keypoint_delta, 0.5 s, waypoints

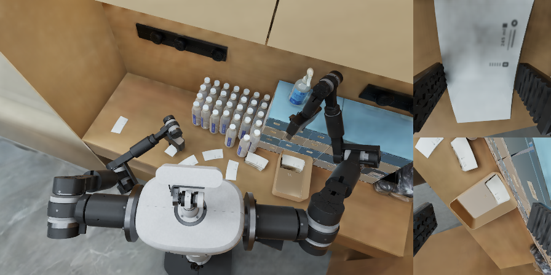R 407 987 553, -1 100 -4, 78 3 62, 80. L -167 1306 635, -1 100 -1, 75 0 -66, 60. Camera 1346, 1 88 47, 100 -1 0

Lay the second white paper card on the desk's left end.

R502501499 L321503600503500523498500475
